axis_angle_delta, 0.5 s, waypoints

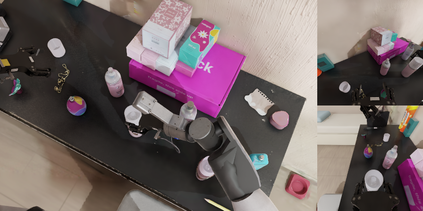R 355 235 155, 0 82 -58, 100 0 0, 49. L 367 535 229, 70 -39 -60, -48 -88 0, 70. Camera 120 31 1030, 32 17 -93, 46 -89 0

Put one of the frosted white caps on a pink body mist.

right position: 0.2 -0.8 -2.4; rotation: -0.80 0.48 -0.37 3.2; gripper: 0.6
